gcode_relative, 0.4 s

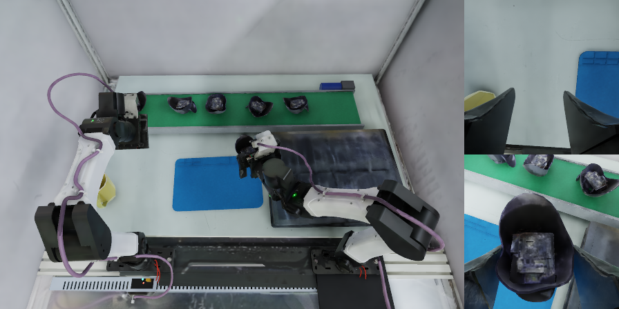R 294 -26 153, 89 41 -20, 41 -91 1, 76. L 315 326 174, 55 3 -83, 6 -100 0, 56. Camera -173 9 950, 50 2 -86, 1 -100 -2

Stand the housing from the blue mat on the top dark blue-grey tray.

T1 G91 G1 X10.9 Y-45.8 Z1.0 A0.0 B-0.3 C-7.0 S61.8
T2 G91 G1 X0.0 Y0.0 Z0.0 A0.0 B0.0 C0.0 S56.0
